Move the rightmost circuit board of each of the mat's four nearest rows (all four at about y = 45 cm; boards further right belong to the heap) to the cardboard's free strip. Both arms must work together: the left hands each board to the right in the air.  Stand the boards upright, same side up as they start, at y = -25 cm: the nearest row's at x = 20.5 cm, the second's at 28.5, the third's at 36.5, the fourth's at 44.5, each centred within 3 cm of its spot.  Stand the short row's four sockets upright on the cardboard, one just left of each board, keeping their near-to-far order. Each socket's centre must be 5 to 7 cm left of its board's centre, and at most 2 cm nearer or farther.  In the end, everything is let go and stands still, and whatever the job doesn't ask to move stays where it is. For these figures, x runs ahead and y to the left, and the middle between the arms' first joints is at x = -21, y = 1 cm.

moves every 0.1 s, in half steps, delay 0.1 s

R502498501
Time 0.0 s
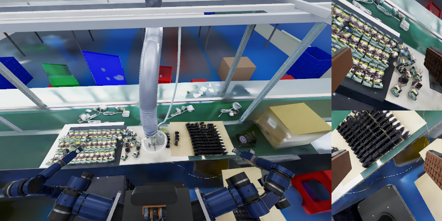C549 R611711335498584555580534451075 L351707345496561579585460535075

R502492504
R506484510499502497500
R512476516498504496500
R514470520498504495500
R512464528498504492500
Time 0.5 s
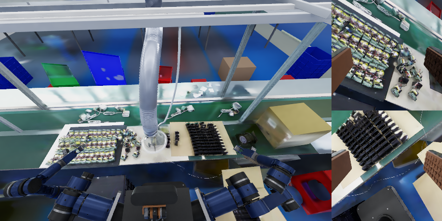C549 R613707337501584554580532449075 L351707345496561579585460535075

R508458539498504492500
R505454549497504489500
R496454560496502486500
R485458574497498485500
R474464586498494483500
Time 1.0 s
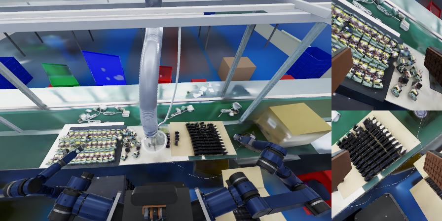C549 R613694352510584553581524447075 L351707345496561579585460535075

R458478598496492482500
R441496607494490483500
R427516613492486482500
R414540615491482483500
R402568612490478485500
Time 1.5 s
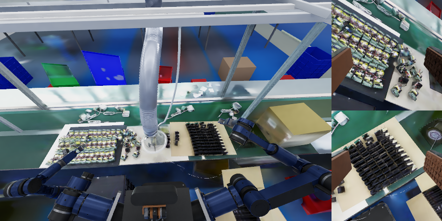C549 R597692381518583552589509455075 L351707345496561579585460535075

R390594605489476487500
R384616591488474489500
R381636572486474492500
R380650554486474497500
R383658532485474498500
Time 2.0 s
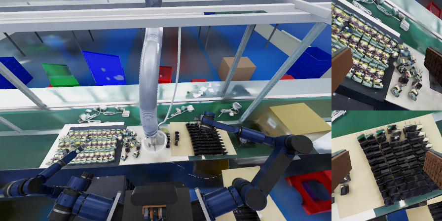C549 R565721406513587548597498477075 L351707345496561579585460535075

R389658513484476500500
R399650496486478501500
R410636484487480502500
R423618477487482502500
R439594477489486503500
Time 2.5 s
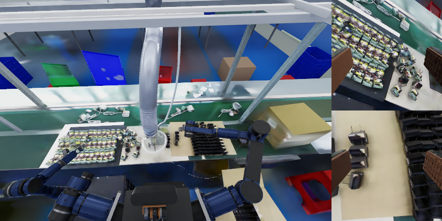C549 R537760407502592538600498499075 L351707345496561579585460535075

R458568481494492503500
R477538487496496502500
R493512496
hold
R502500504
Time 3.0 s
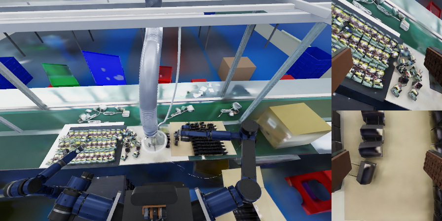C549 R528772403498594534600500505075 L351707345496561579585460535075

R502500504
R502498504
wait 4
R498506496495502502500
R494518487484510505500
R483528477473520510500
R469528473468524516500
R459522472466524520500
R457512475470522517500
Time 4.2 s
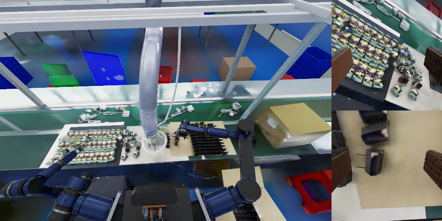C549 R524778398493599513599509488075 L351707345496561579585460535075

R469504485482514511500
R487500495495504504500
hold
hold
hold
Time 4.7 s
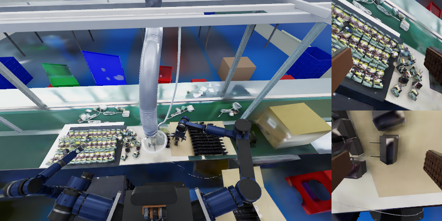C549 R519779395487599503597514479075 L351707345496561579585460535075

hold
R500506500
R500510500
R500508500
R498508499
R498508499
R500508500
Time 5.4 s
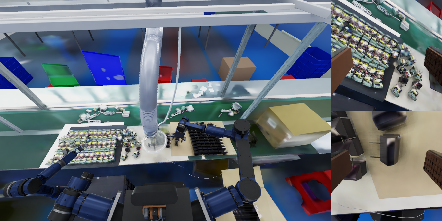C549 R518781395486599503597514479075 L351707345496561579585460535075

R500508500
R500508500
R500506500
R500506500
R500506500
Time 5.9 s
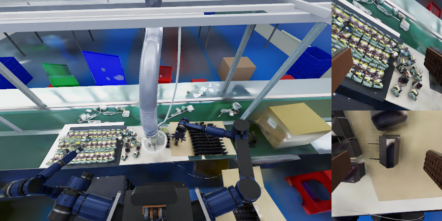C549 R518783395486599503597514479075 L351707345496561579585460535075

R500504500500502500500
R500504500
R500504500
R501506498
R501506498
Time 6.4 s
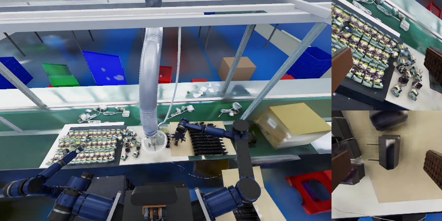C549 R518784395486599503597514479075 L351707345496561579585460535075

R500504500
R500504500
R500506500
R500506500
R500504500
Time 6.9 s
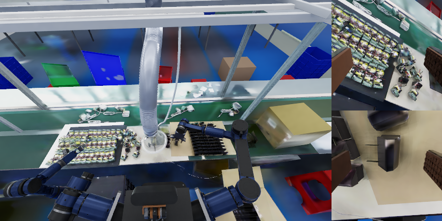C549 R518785395486599503597514479075 L351707345496561579585460535075

hold
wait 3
R500500500500500500495
R500500500500500500495
R500500500500500500495
R500500500500500500491
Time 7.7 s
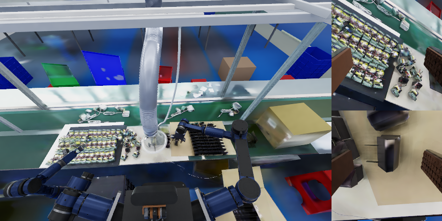C549 R518785395486599503597514479071 L351707345496561579585460535075

R500500500500500500491
R500500500500500500491
R500500500500500500491
R500500500500500500491
R500500500500500500491
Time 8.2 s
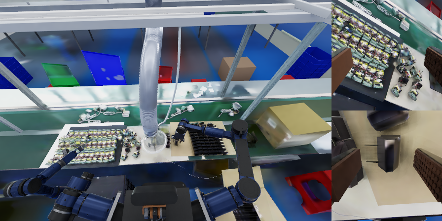C549 R518785395486599503597514479056 L351707345496561579585460535075

R500500500500500500491
R500500500500500500491
R500500500500500500491
R500500500500500500491
R500500500500500500491
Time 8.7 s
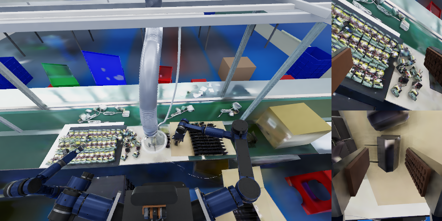C549 R518785395486599503597514479040 L351707345496561579585460535075

R500500500500500500491
R500500500500500500491
R500500500500500500491
R500500500500500500491
R500500500500500500491
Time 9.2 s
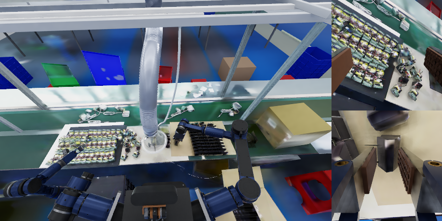C549 R518785395486599503597514479023 L351707345496561579585460535075

R500500500500500500491
R500500500500500500492
R500500500500500500494
R500500500500500500495
R500500500500500500495
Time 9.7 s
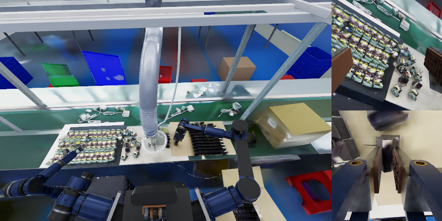C549 R518785395486599503597514479011 L351707345496561579585460535075

R500500500500500500495
R500488500500500500506
R500476500
R499472502
R500484500
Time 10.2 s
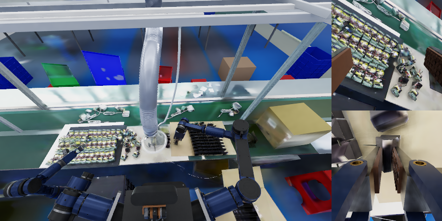C549 R518783396486599503597514478011 L351707345496561579585460535075

R500496500
hold
hold
R507502492
R524508470
R543514444
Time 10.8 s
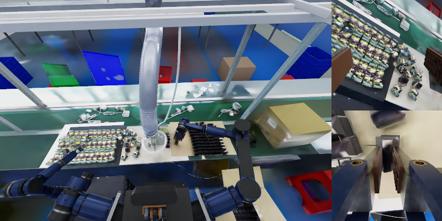C549 R519782393486599503597514479011 L351707345496561579585460535075

R551516426
R551514419
R542508425
R528504451
R513502482
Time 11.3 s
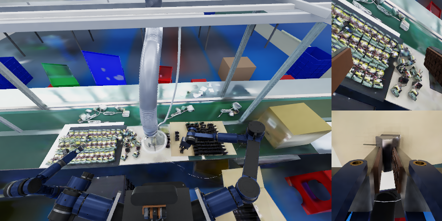C549 R531785374486599503597514479011 L351707345496561579585460535075

hold
hold
hold
hold
R498500499500500500540
R500500500500500500540
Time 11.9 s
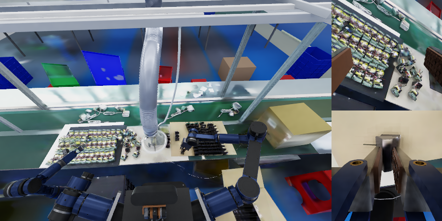C549 R532785373486599503597514478016 L351707345496561579585460535075

R500500500500500500540
R500500500500500500524
R500500500500500500512
hold
hold
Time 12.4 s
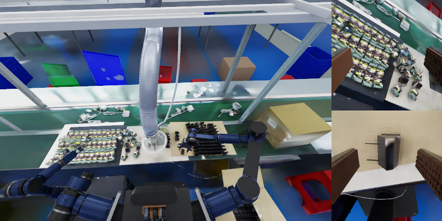C549 R532785373486599503597514478063 L351707345496561579585460535075

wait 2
R500488500
R500476500
R499472502
R499472502
R499478502
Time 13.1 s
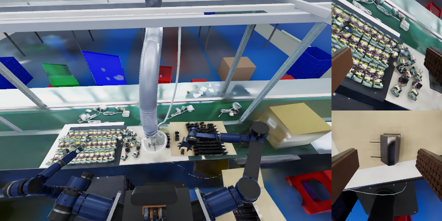C549 R532780373486599503597514478063 L351707345496561579585460535075

R499490502
hold
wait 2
R494504522505494498500
R480510576520480493500
R464512629536468486500
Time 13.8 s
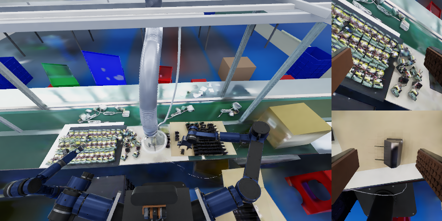C549 R531779379487599507598514483063 L351707345496561579585460535075

R449510643540462482500
R445506621536466481500
R459502571524480486500
R483502522507492495500
R496502502
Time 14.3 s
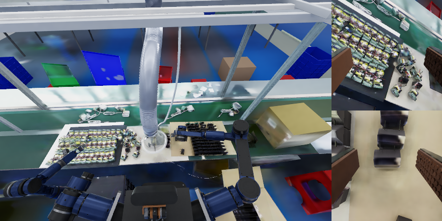C549 R520780407496594534599500512063 L351707345496561579585460535075

hold
hold
hold
R500524500
R502568501
R502576497
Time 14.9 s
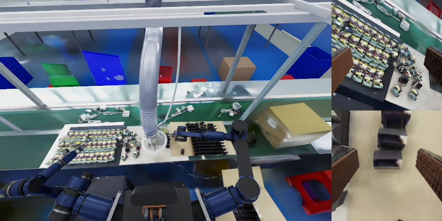C549 R520784408495594534599500513063 L351707345496561579585460535075

R501540494
R499508497
hold
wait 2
R500500500500500500495
R500500500500500500495
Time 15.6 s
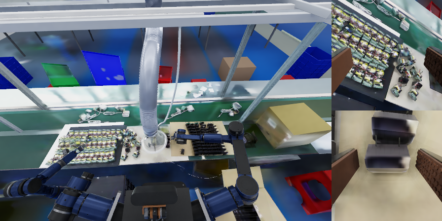C549 R520792407496594533599500513063 L351707345496561579585460535075

R500500500500500500495
R501500498500500500491
R500500500500500500491
R500500500500500500491
R500500500500500500491
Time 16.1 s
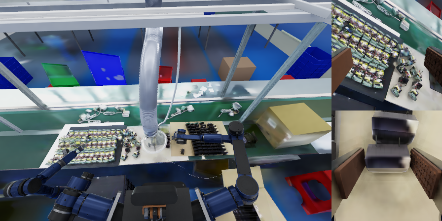C549 R520792407496594533599500513049 L351707345496561579585460535075

R502502501500500500491
R500500500500500500491
R500500500500500500491
R500500500500500500495
R500500500500500500495
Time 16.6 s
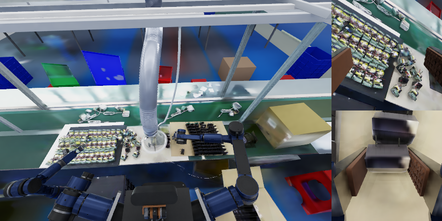C549 R520792407495594533599500513040 L351707345496561579585460535075

R499488497500500500495
R501478494500500500506
R500472496
R499482497
R500494500
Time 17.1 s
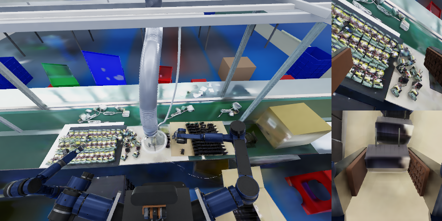C549 R520788407495594533599500513040 L351707345496561579585460535075

hold
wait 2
R512508484500504500500
R533520445501510498500
R548526419501512498500
R539520432500508500500
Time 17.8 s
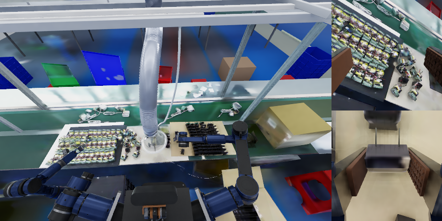C549 R525790399497594534600500507040 L351707345496561579585460535075

R519508471
R505502496
R500500500
hold
hold
R502500501500500500525
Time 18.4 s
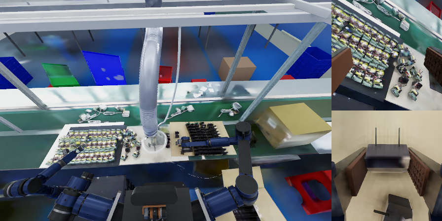C549 R528791392498594534600500505040 L351707345496561579585460535075

R502500501500500500525
R500500500500500500518
hold
hold
hold
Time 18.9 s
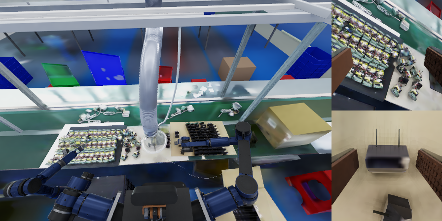C549 R528791393498594534600500505063 L351707345496561579585460535075

hold
R500488500
R500476500
R499472502
R499472502
R499472502
R499472502
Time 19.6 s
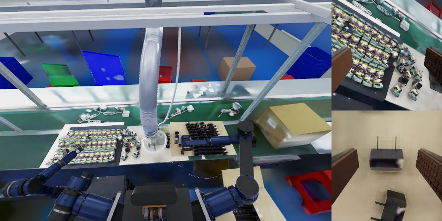C549 R528785393498594534600500505063 L351707345496561579585460535075

R500472500
R500476500
R499486502
R499496502
hold
